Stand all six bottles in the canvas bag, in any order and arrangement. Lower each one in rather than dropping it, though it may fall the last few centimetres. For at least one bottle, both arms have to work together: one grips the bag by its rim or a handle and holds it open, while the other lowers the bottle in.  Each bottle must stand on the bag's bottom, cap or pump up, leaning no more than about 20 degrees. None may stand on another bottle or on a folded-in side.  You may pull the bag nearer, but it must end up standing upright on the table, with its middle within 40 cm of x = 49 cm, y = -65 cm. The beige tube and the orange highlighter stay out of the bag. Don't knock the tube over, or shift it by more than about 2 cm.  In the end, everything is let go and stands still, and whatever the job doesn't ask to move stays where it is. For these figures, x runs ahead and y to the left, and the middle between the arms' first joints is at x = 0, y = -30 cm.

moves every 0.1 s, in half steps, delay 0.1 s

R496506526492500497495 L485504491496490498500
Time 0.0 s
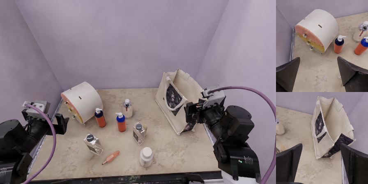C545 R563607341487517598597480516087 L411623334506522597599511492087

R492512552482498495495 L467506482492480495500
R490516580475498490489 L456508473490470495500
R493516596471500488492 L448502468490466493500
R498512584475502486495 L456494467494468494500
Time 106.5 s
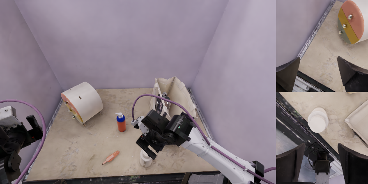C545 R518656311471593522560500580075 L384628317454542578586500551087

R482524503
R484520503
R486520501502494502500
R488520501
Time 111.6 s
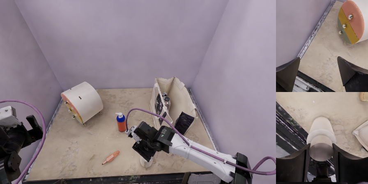C545 R513675312472594519557500582046 L384628317454542578586500551087

R491374519511506517490
R498358522515510521490
R512348527516516523490
R524344530518522525490
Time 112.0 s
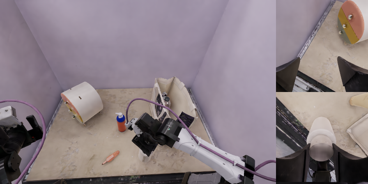C545 R511656315465590526559500581046 L384628317454542578586500551087

R532338532524526528490
R533336537528530530490
R537336541532532532490
R539336547536534533490
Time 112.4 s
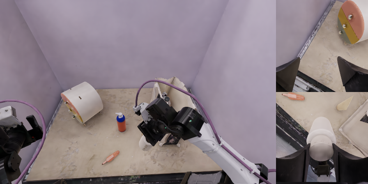C545 R516633320459582539569500573046 L384628317454542578586500551087

R540340555538538533490
R540344559540538531490
R548350564542542531490
R557352566544544529490
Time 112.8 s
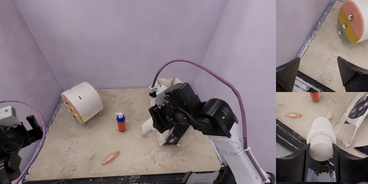C545 R523612326458570557580500560046 L384628317454542578586500551087

R568374563540542525490
R572394559537540521490
R574412555533536516490
R576430552529532512490
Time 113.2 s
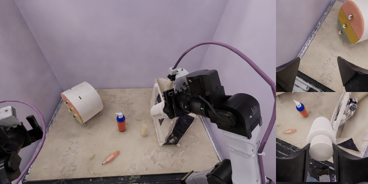C545 R535601333468561572591500541046 L384628317454542578586500551087

R575438548527528510490
R563446543527520508490
R536446531527508508490
R524446530529504508490
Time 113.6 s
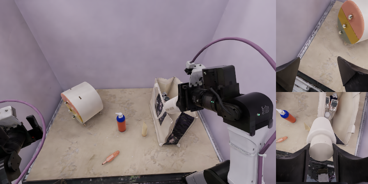C545 R549600338482562577597499523046 L384628317454542578586500551087

R518446527529502508490
R520446530528502506490
R522446530530502504490
R516446529530500504490
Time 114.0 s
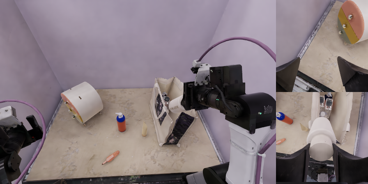C545 R554600339486562577598500518046 L384628317454542578586500551087

R510446529530498504490
R506448529530498504490
R508448529530498502490
R508448531528500502490
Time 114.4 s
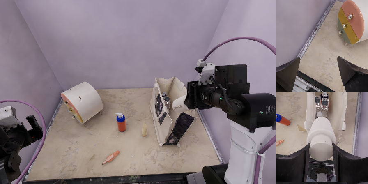C545 R556600340487562577599501516046 L384628317454542578586500551087

R506448530530498502490
R502448528530498502490
R496446526530496502490
R494446526530494502490
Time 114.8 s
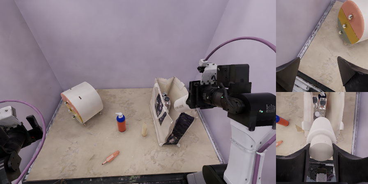C545 R558600340489562577599501514046 L384628317454542578586500551087

R494446526530494502490
R494446526530494502490
R494448526530496502490
R494448526530498502490
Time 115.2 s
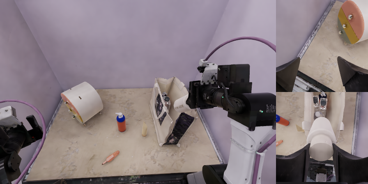C545 R558600340487562578599501516046 L384628317454542578586500551087

R496450524528498502490
R496460522522500502490
R497472520516500501490
R499480518510500501490
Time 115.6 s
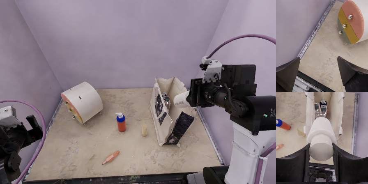C545 R557596342486555583599500517046 L384628317454542578586500551087

R501486514508502501490
R501492508
R500500506
R502504504
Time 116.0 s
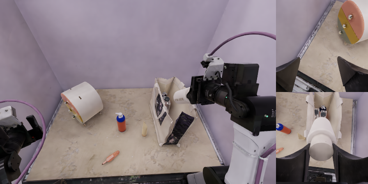C545 R557593343486551585599500517046 L384628317454542578586500551087

R502506502
R502508500
R500508500
R500508500
R500508500
R500506500
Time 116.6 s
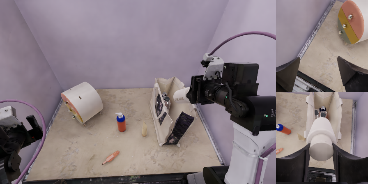C545 R557594344486551585599500517046 L384628317454542578586500551087

hold
hold
hold
R499528508488500497490
R497554516478500496490
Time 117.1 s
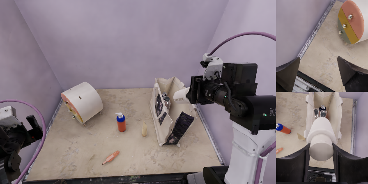C545 R557594344486552584599500516046 L384628317454542578586500551087

R492580524468500496490
R490592527462500493490
R490576523470500496490
R492576524470502496490
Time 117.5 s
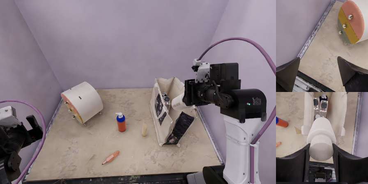C545 R556605347487564575598500517046 L384628317454542578586500551087

R495580520468502496490
R495568516472502496490
R493578518468502496490
R495584518464502497490
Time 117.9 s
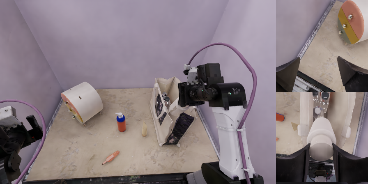C545 R555617352489575565598500517046 L384628317454542578586500551087

R497568510470502498490
R497574510466502498490
R497578508466500498490
R500586506462500497490
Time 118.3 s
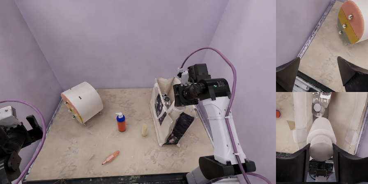C545 R554627357490582556599501517046 L384628317454542578586500551087

R500594504460500499490
R502594500460500499490
R502592494462500501490
R503588488464500501490
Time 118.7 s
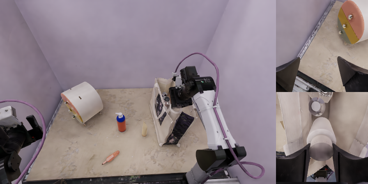C545 R553640362491589544599501517046 L384628317454542578586500551087

R503586484464498501490
R504586474468498502490
R503586462472498502490
R502584446476500504490
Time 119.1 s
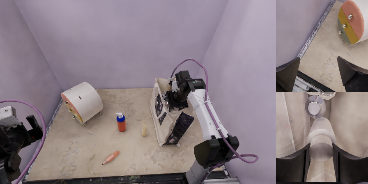C545 R553653365492593536599502517046 L384628317454542578586500551087

R501572434484500505490
R499548426494500506490
R496530423500500504490
R493524427502500504490
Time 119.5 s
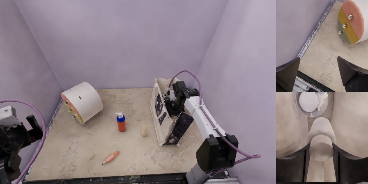C545 R553666359492594534599502517046 L384628317454542578586500551087

R491524433500500504490
R492524443
R495526454492500501490
R497524460490502499490
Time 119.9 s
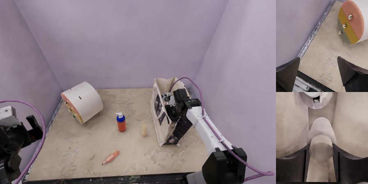C545 R552669355490591540598503517046 L384628317454542578586500551087

R497526460488502499490
R497526456484500499490
R501532454480502499490
R503532454480502497490
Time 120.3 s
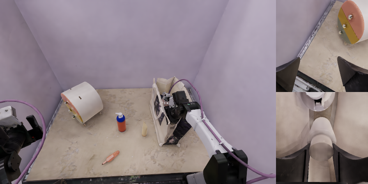C545 R551671355490590543598503517046 L384628317454542578586500551087

R503528458482502497490
R503526458482500497490
R503520458482500499490
R503514458482500499490
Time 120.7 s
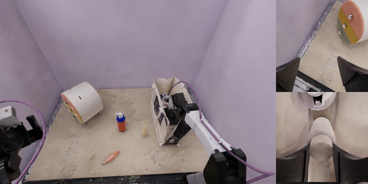C545 R551674355491590542599502517046 L384628317454542578586500551087

R503512458482500499490
R503510456482500499490
R503510456482500499490
R503510456482500499490
R503510456482500499490
R503510458482500499490
R505510458482500499490
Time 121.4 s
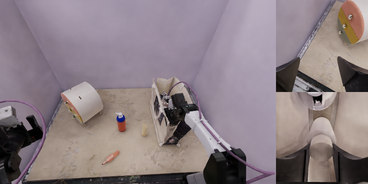C545 R551674355491590542599502517046 L384628317454542578586500551087

R505508464484500497490
R504508470486500497490
R504508478490500497490
R503506484492500499490
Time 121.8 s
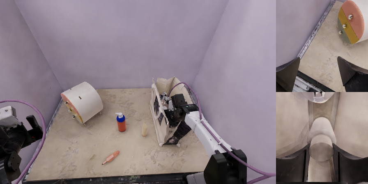C545 R551675351491592538599502517046 L384628317454542578586500551087

R503506490
R502506494
R502504496
R502504496
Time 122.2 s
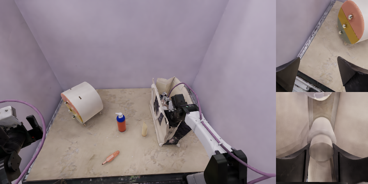C545 R551675351491592537599502517046 L384628317454542578586500551087

R502504496
R502504496
R502504496
R502504496
R502504496
R502504496
R502504496
R502504498
R500504498498500500514
R500504498498500500511
R500502500498500500511
R500500506
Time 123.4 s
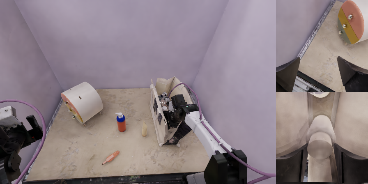C545 R552675349492594534599502517057 L384628317454542578586500551087

R497500512
R497498514
R497474510506500500500
R500452504506500500500
R501424508
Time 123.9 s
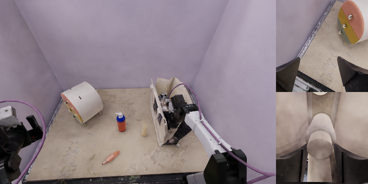C545 R552674349492594534599502517057 L384628317454542578586500551087

R505404508502500502500
R510398533494500502500
R514402551486500503500
R513398543490498501500
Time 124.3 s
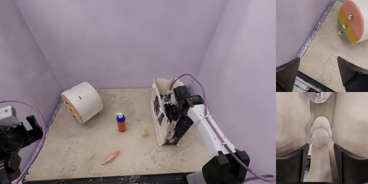C545 R552657356491592537599503515057 L384628317454542578586500551087

R511390517498496500500
R508372471514494499500
R508354446530496500500
R486362439536490501507
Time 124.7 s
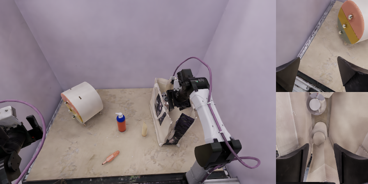C545 R553640360491590542599503515057 L384628317454542578586500551087

R464360439544486499506
R437394457538480501512
R420434474526476498507
R417470490516480497505
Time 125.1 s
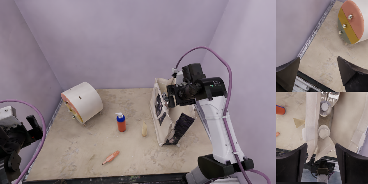C545 R544622352483580557596502526069 L384628317454542578586500551087

R442486502510488497500
R441496508508490499507
R437498515508488499507
R418500518508484499506
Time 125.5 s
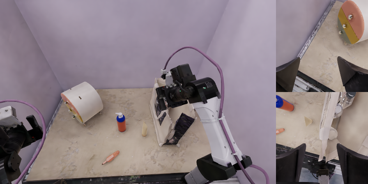C545 R534623350479581555593500536075 L384628317454542578586500551087

R430496521510486501500
R432500523510488503508
R430502523510486503507
R414506524510482503505
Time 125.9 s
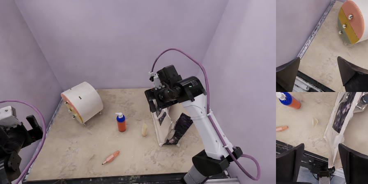C545 R523626351475582551589500545083 L384628317454542578586500551087

R426504525510486503500
R426508527508486503500
R426506525510486503500
R414508524510482505500
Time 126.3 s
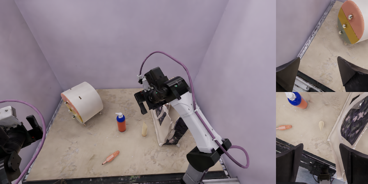C545 R512631352471584546585500553083 L384628317454542578586500551087

R428506523508486505500
R428510525508486503500
R424512527508484505500
R412520522506480504500
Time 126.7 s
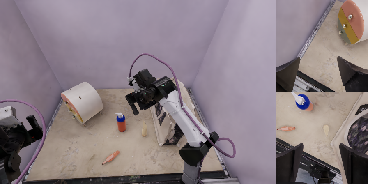C545 R503635354470585543581500558083 L384628317454542578586500551087

R426514519506482504500
R426520521506482502500
R426522523506480502500
R420524524506480504500
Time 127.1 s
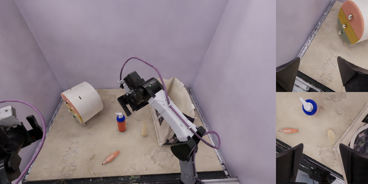C545 R493642357469587538577500564083 L384628317454542578586500551087

R428522521504482504500
R445526518506486504500
R459520515506488504500
R467518514508490505500
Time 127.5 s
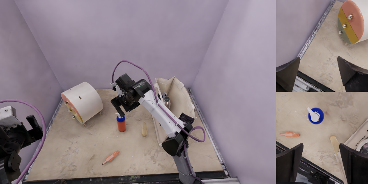C545 R485649359468588535574500568083 L384628317454542578586500551087

R467514514508490507500
R469518512508490505500
R471514510508490505500
R471510510508492505500
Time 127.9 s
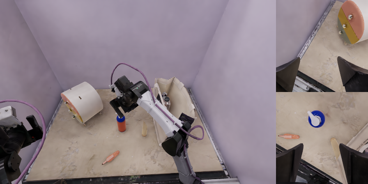C545 R483653360468588534573500569083 L384628317454542578586500551087

R473506510508492507500
R473508510506492504500
R475514508506492504500
R477508506506492504500
